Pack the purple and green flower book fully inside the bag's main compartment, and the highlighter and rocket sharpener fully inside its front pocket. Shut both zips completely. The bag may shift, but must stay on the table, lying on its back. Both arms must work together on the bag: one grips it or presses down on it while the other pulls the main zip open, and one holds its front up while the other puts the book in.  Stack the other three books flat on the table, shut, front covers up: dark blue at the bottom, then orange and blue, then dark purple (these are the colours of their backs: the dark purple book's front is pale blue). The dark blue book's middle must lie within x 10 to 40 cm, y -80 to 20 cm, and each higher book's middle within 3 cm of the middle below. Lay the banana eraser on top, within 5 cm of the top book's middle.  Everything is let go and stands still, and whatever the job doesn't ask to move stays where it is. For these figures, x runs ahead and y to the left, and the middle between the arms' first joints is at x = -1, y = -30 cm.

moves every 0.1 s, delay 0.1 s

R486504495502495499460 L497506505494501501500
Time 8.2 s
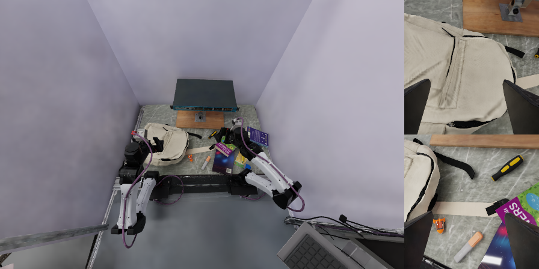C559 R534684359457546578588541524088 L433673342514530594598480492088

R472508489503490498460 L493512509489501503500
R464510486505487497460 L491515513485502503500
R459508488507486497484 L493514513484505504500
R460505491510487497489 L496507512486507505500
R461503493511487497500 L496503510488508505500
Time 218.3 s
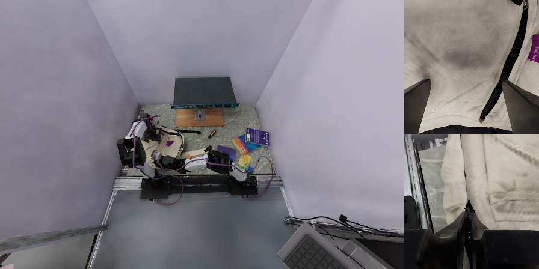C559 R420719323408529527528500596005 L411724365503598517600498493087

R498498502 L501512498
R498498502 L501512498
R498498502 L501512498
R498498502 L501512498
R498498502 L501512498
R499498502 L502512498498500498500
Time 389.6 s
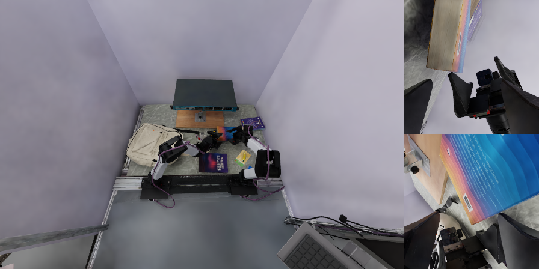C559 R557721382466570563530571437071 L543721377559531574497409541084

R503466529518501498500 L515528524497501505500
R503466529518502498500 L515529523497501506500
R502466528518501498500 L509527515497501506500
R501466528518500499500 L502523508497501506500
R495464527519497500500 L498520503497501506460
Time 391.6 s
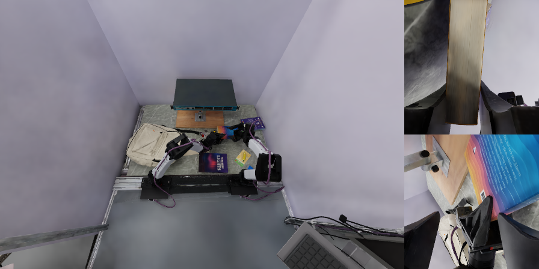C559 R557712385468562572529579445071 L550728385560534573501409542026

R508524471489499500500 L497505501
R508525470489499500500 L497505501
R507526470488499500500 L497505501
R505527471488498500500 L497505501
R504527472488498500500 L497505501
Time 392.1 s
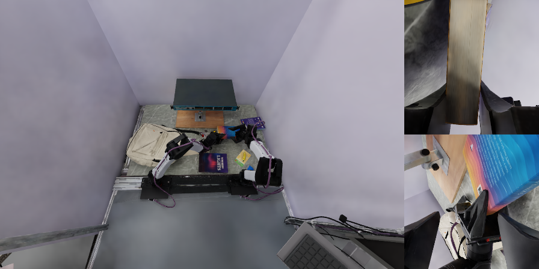C559 R560711382468562571528578445071 L550728385560534573501409542026

R504527472489498500500 L497505501
R503526472489498500500 L497505501
R502526474490498500500 L497505501
R500525477490498500500 L497505501
R499526479490498500500 L497505501
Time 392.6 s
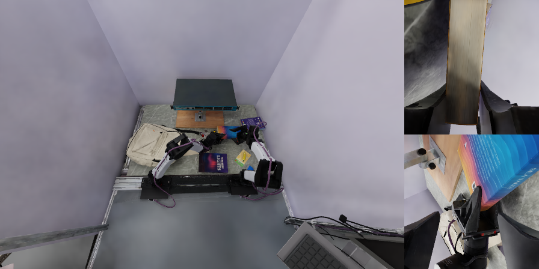C559 R562711379468563570528577443071 L550728385560534573501409542026

R499526480490498500500 L497505501
R499525481490498500500 L497505501
R499525481490498500500 L497505501
R499522483491499501500 L497505501
R499515489494499501500 L497505501
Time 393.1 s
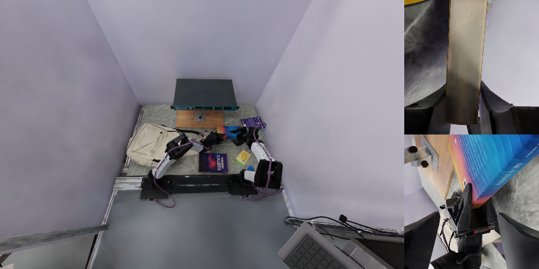C559 R562715376467567567529575440071 L550728385560534573501409542026

R499508495497499500500 L497505501
R500503499 L497505501
L497505501
L497505501
R514500497502499496509 L497505501
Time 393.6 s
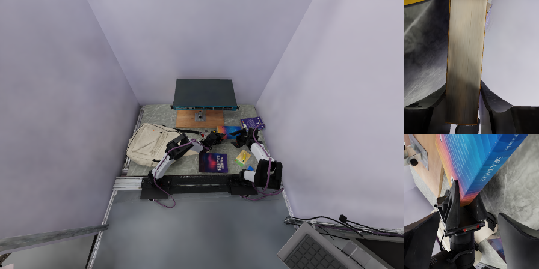C559 R561717374466569564530572438071 L550728385560534573501409542026

R529499493503497491509 L497505501
R540499490505496487507 L497505501
R542496489506493483500 L497505501
R541491491508490482500 L497505501
R537488494508489482500 L497505501
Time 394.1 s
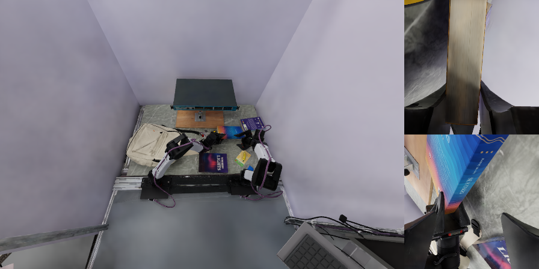C559 R574720371473572564537569438079 L550728385560534573501409542026

R539485502509487481500 L497505501
R540485509510485479500 L497505501
R533488511508486482500 L497505501
R533492517507485482500 L496492497
R533492521506484482500 L495480493
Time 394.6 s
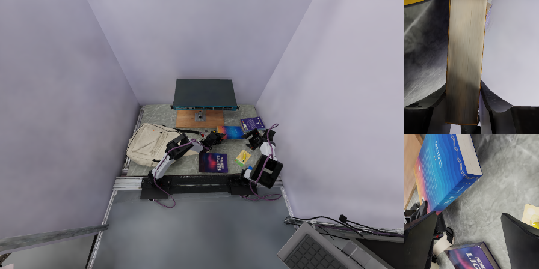C559 R589718371480572567557564449079 L550728385560534573501409542026

R529491521506487484500 L495477492
R533490524507487483500 L493467487501501506490
R535490525507486482500 L493457482504505509490
R532490525506488484500 L494457481505506509490
R532491529506487483500 L495455478508509511490
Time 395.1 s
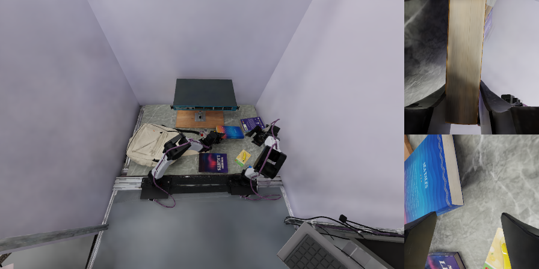C559 R600719377482572567575554461079 L548725385556539572507410543026

R530493531506486482500 L498453476511511512490
R528492530506488484500 L500455476511512510490
R525495536505488484500 L500453475511513510490
R522497540504488483500 L501452474512514510490
R522497546505488483500 L502451473512514510490
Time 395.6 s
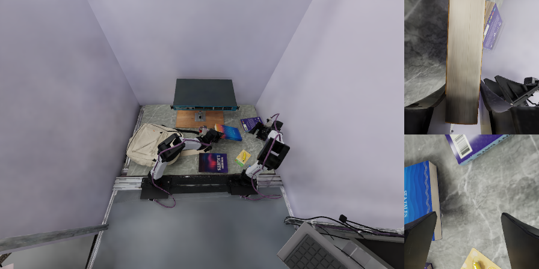C559 R609720387483573566587543476079 L544719382554545571527411537026

R516499550504489484500 L502451472512515510490
R510500552504489485500 L502451473512516509490
R507499555503490485500 L503450472512517509490
R506496543504493488500 L506454474510515505490
R505497542503494488500 L507453473509515505490
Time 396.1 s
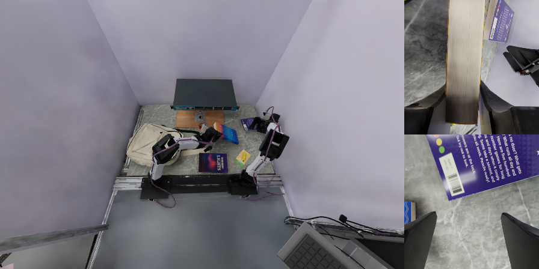C559 R613724403483575564595531490079 L540714378552550570547415526026

R505498543503494489500 L507452472510516505490
R505499552503493488500 L506450471510517506490
R502500541502494491500 L507452472509516504490
R500502537500494491500 L507452472509516504490
R501501538500494491500 L507451472509517504490
